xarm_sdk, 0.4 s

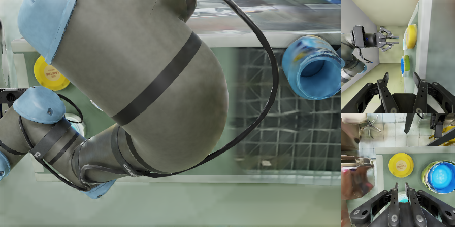R -718 -149 -62, 0 0 -100, 71 -71 0, 24. L -517 -127 -77, -71 -71 0, 0 0 -100, 74. Camera -188 -180 852, -34 -20 -92, 67 -74 -9
right.set_servo_cartesian([-717.5, -148.7, -62.0, -179.9, -0.1, 45.0])
right.set_gripper_position(230)
left.set_servo_cartesian([-516.7, -126.8, -77.2, -90.0, 0.1, 134.9])
left.set_gripper_position(719)

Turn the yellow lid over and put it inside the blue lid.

right.set_servo_cartesian([-717.3, -148.8, -62.1, -179.9, -0.1, 45.0])
right.set_gripper_position(237)
left.set_servo_cartesian([-607.6, -35.1, -123.8, -90.1, 0.2, 134.8])
left.set_gripper_position(715)
